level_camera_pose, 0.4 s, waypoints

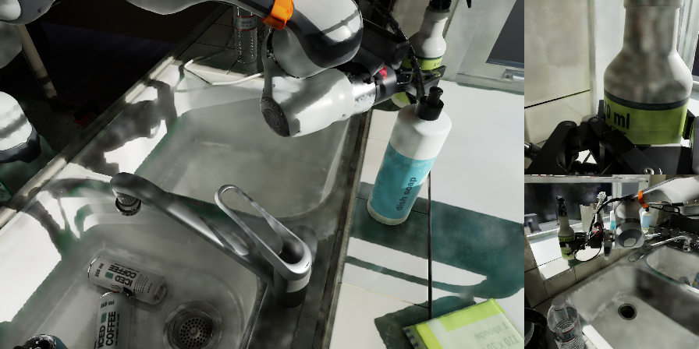R 314 333 626, 85 1 53, 53 0 -85, 67. Camera 515, 1 71 70, 100 -1 0
R579583406585501553553500415067

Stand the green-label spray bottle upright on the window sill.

R579585406585501553553500415027
